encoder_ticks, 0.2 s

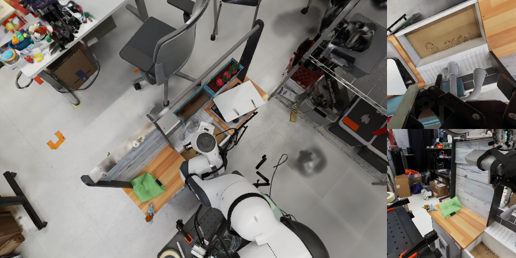R joints -17 26 -3 -123 1 163 -1, 588 -209 259, 21 -9 -97, 33 94 -2, 89. Camera 439 -50 1285, 20 -18 -96, -68 -73 0
1856,2349,2019,645,2060,3900,2037,89

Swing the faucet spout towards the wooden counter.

1852,2350,2024,643,2062,3908,2035,88
